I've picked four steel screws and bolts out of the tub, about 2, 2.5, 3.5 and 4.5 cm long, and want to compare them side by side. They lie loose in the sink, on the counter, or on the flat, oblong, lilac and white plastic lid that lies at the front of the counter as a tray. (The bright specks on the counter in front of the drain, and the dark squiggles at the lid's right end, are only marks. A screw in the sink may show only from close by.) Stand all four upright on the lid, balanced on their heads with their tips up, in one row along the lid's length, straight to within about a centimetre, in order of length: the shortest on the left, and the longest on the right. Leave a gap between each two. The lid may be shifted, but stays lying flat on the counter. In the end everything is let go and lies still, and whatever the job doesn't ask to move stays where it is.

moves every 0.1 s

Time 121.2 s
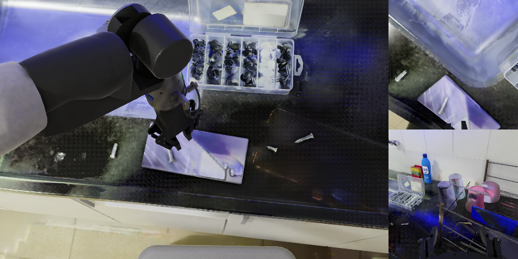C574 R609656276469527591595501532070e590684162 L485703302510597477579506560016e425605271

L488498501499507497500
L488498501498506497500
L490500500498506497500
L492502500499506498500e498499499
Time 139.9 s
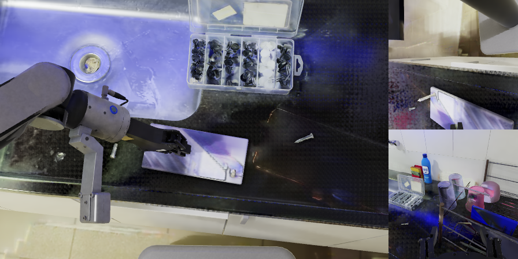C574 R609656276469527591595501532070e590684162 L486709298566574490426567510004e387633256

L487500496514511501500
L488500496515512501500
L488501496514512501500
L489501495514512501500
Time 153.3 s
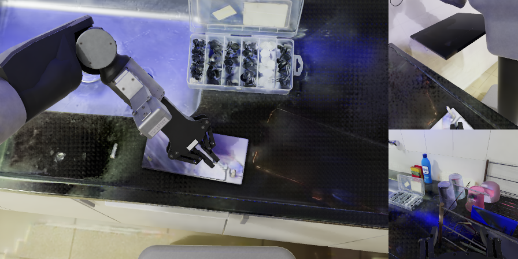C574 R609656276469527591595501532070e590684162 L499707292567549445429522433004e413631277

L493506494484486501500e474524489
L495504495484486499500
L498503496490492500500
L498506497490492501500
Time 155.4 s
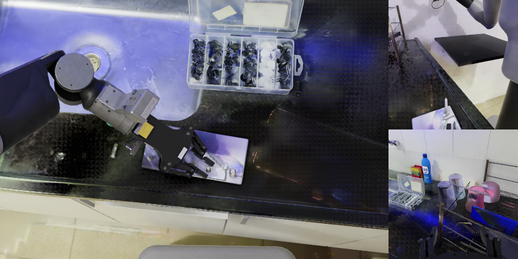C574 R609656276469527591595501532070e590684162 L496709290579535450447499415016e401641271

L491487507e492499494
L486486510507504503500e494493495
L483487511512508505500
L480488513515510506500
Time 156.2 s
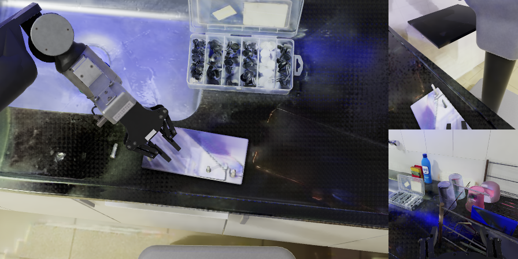C574 R609656276469527591595501532070e590684162 L480704297561559447427514433016e402630270

L475499509514512508500
L476499508514512508500
L478498508513512506500
L481498506513513506500
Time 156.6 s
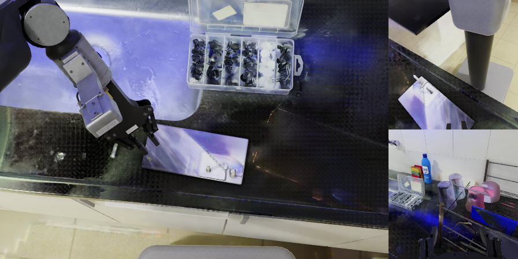C574 R609656276469527591595501532070e590684162 L471704300545574450415518450016e405622270

L481499506513513506500
L484498505513513505500
L484498504512513505500
L486497504512513505500e495494493
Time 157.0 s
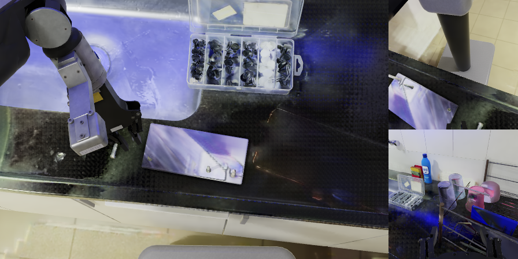C574 R609656276469527591595501532070e590684162 L463705301528586457406516471016e405618268

L488498504512513505500
L490498503512513504500
L490498503512514505500
L495497502507508502500
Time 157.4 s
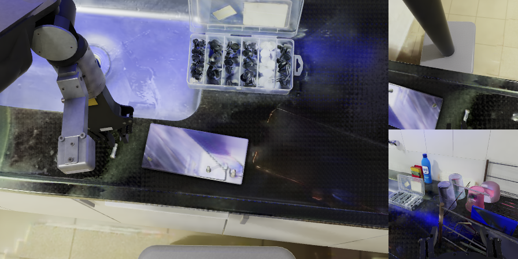C574 R609656276469527591595501532070e590684162 L458706303515593468401512490016e403616266

L497497501507508502500
L493500502509510504500
L498498501507508502500e500491495
L498499500506508502500e500492496
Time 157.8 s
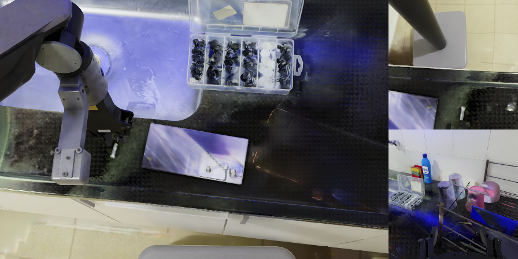C574 R609656276469527591595501532070e590684162 L456706303508597476400509503016e401615264

L494501501508510504500
L497500500507509503500
L499500500507509503500
L499502501509511504500
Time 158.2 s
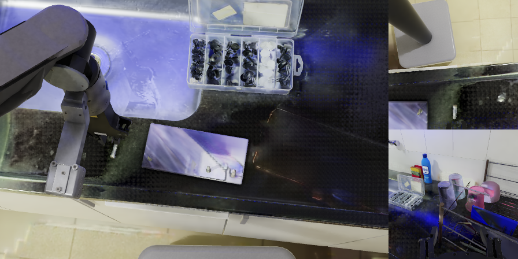C574 R609656276469527591595501532070e590684162 L454707303500599485401502516016e400614263

L501501500506507502500
L502500499e501495499
Le503495499
hold
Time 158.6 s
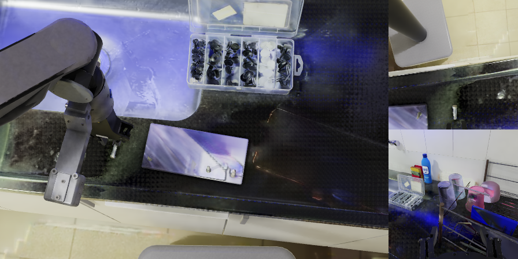C574 R609656276469527591595501532070e590684162 L454708303498599490402500522016e400613262

hold
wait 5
L500505500
L501510499
L501515497
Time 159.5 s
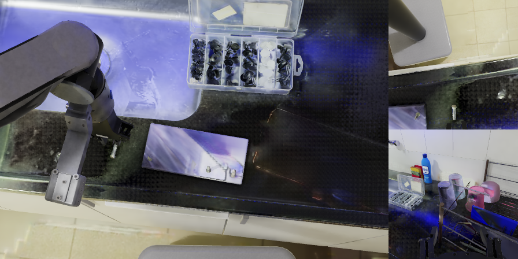C574 R609656276469527591595501532070e590684162 L454710304497600491402499522016e400614263

L501518497
L501516497
L501514497
L501509498
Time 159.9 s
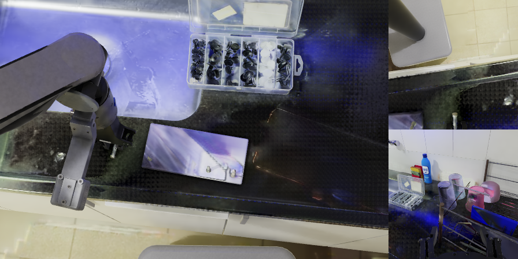C574 R609656276469527591595501532070e590684162 L454715303497599490402499522016e400617264

L501507498
L501505499499500499494
L501504499499500499494
L501504499499500500486
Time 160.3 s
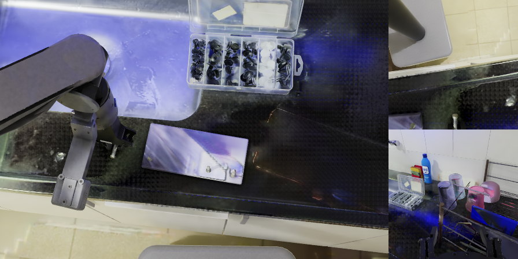C574 R609656276469527591595501532070e590684162 L454716303498600490402500522012e400618264

L501503498499500500489
L500502499500500500495
L500502499500499500495
L500502498499499500495
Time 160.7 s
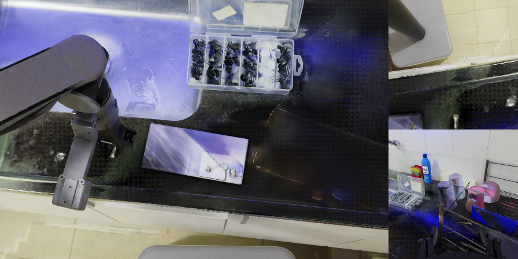C574 R609656276469527591595501532070e590684162 L454717303497599490402500522006e400618265

L500499499
L500496499
L499490500
L499484501
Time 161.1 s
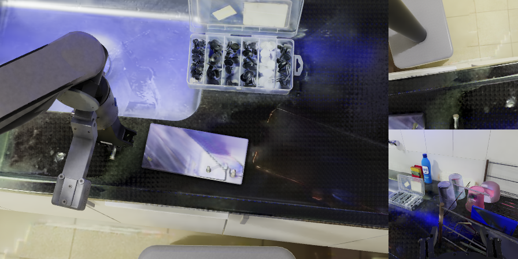C574 R609656276469527591595501532070e590684162 L455714302498599489402500521006e400617264

L499488502
L499495501
hold
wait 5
L502496501503502492509
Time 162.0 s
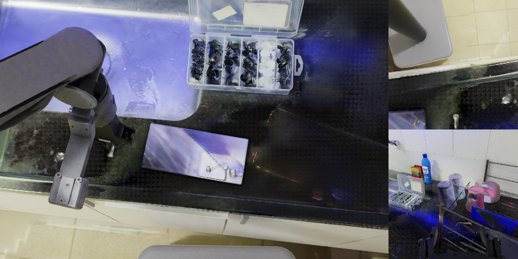C574 R609656276469527591595501532070e590684162 L454712303499600490403501523006e399617262

L504493502506503484500
L510490502507502481500
L515489502507502481500
L520489503508503481500
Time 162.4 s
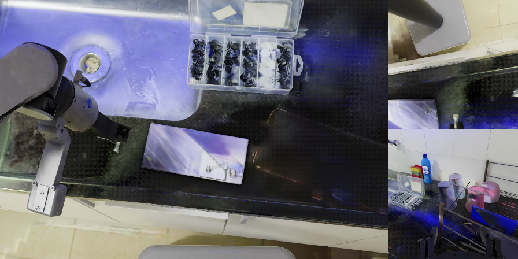C574 R609656276469527591595501532070e590684162 L459708304524597500407523528006e387624253

L521491502508503482500
L522493500508503482500
L522494500509503482500
L521495498510502483500
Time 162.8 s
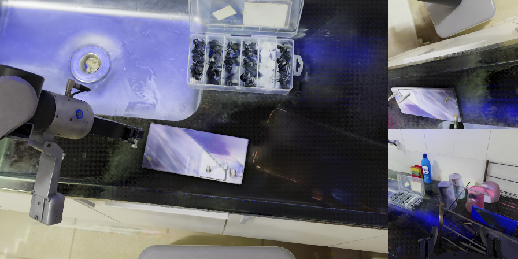C574 R609656276469527591595501532070e590684162 L468705305548587511417541537006e380633245

L520495497510502484500
L519496495511503484500
L518497494512503485500
L517498492512502486500
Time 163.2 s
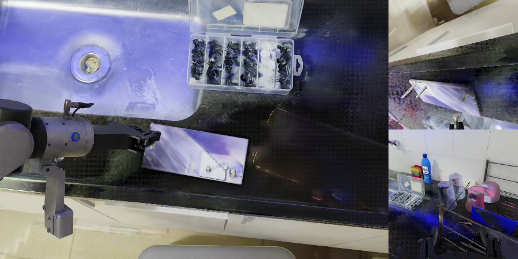C574 R609656276469527591595501532070e590684162 L475703304566572522429551548006e376639236

L516498492513501487500
L514499491514501488500
L513501489514501489500
L512502488515500490500
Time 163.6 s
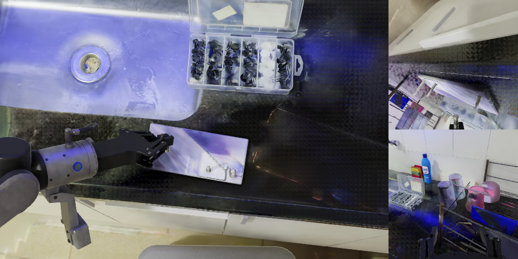C574 R609656276469527591595501532070e590684162 L481701302577553536438549561006e373643228

L511503488516500491500
L510505487516499493500
L508506488516497495500
L507508488516496497500
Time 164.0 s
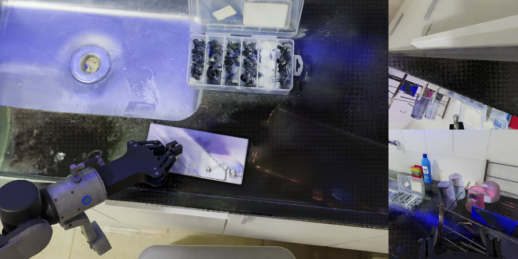C574 R609656276469527591595501532070e590684162 L484701299580536547441539571006e372645224

L506509488516496498500
L505510489516496499500
L505510491516495500500
L504511492515494502500
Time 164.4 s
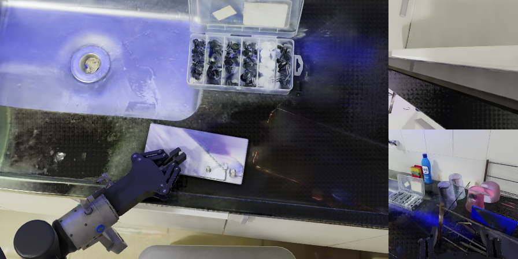C574 R609656276469527591595501532070e590684162 L486703297576518563435517574006e373647227

L503512493514494502500
L502509494508496501500
L502510495505497502500
L501507498508496502500
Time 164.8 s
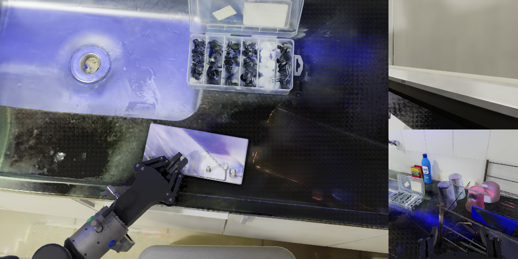C574 R609656276469527591595501532070e590684162 L486706296571510570429504571006e375651233

L502508497508496502500
L502509497503498501500
L502507497
L500504499e500504497
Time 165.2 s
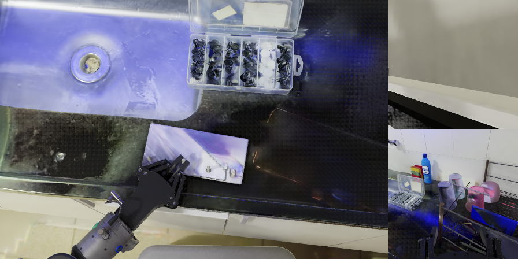C574 R609656276469527591595501532070e590684162 L487708295569507572427500569006e377654237

L500502499e499504496
hold
hold
hold
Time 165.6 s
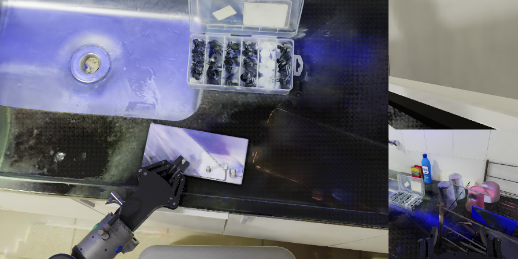C574 R609656276469527591595501532070e590684162 L486708295569507572427500569006e376655236

hold
L500500500500500500514
L500500500500500500511
L499498499500500500507
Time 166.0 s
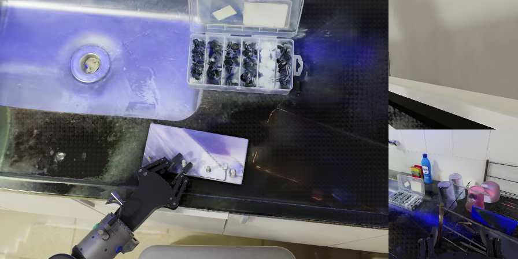C574 R609656276469527591595501532070e590684162 L486708295569507572427500569017e376655235

L498496498
L495491495
L493488492
L489484489500504494520
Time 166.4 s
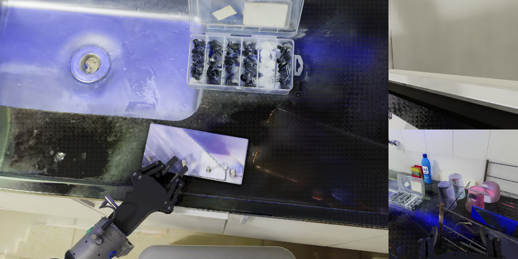C574 R609656276469527591595501532070e590684162 L485706293569507572428500569017e375653232

L487482486500508489520
L473481487498505487534
L465478485495503486523
L465482491494501489527
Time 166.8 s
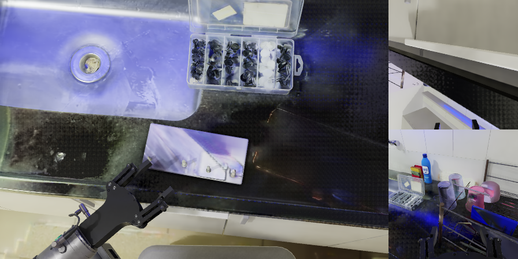C574 R609656276469527591595501532070e590684162 L475697286577496564437519576057e372645216

L471487498495499492516
L478490500497499494509
L483492500498500495500
L487494501498500496500
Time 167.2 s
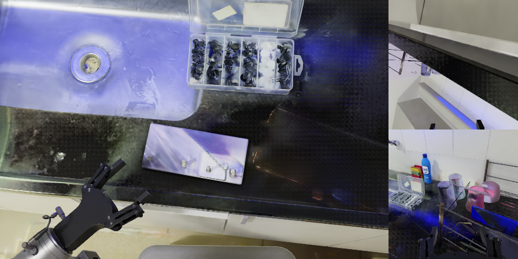C574 R609656276469527591595501532070e590684162 L467693285576493564440529574069e372642206

L490495501498499497500
L492496500498499497500
L493497500498500498500
L494498500498500498500
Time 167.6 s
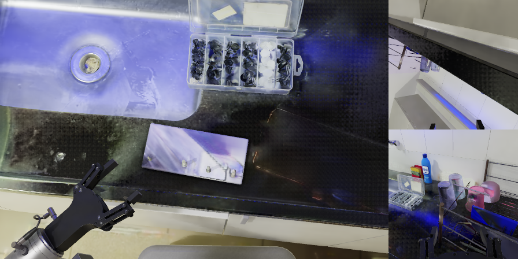C574 R609656276469527591595501532070e590684162 L464692285576493565441534573069e372640203

L493497500498499498500
L494498500498500498500
L494498500499500498500
L496499500
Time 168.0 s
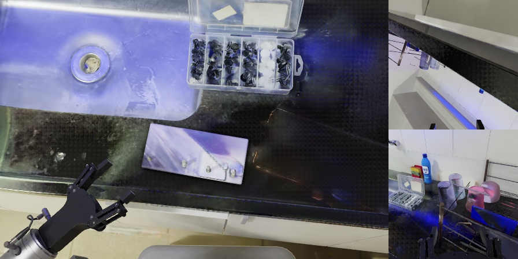C574 R609656276469527591595501532070e590684162 L461691285575492565442537572069e373639201

L498499500
hold
hold
hold
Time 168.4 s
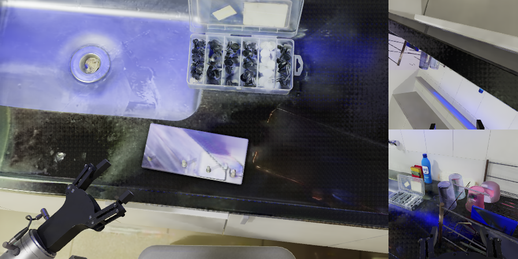C574 R609656276469527591595501532070e590684162 L461691285575492565441537572069e373639201

hold
hold
hold
hold
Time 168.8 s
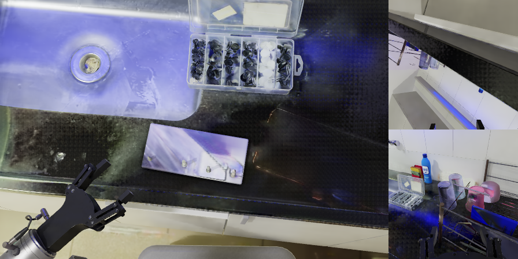C574 R609656276469527591595501532070e590684162 L461691285575492565441537572069e373639201

hold
hold
hold
hold
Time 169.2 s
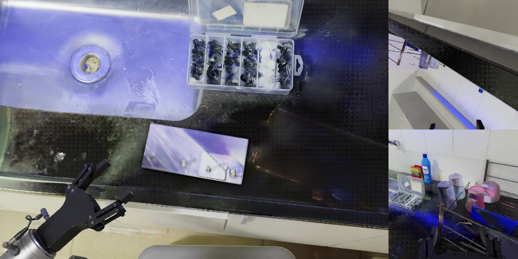C574 R609656276469527591595501532070e590684162 L461691285575492565441537572069e373639201

done
